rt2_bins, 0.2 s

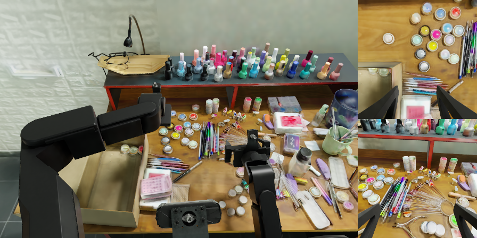R 446 -227 158, 95 1 -32, 1 -100 1, 99. L 535 55 192, 37 -5 -93, -13 -99 0, 51. Camera -42 19 855, 66 -4 -75, -9 -100 -2

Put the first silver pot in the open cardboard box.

0 128 128 128 128 128 128 4 128 128 126 128 129 128 122
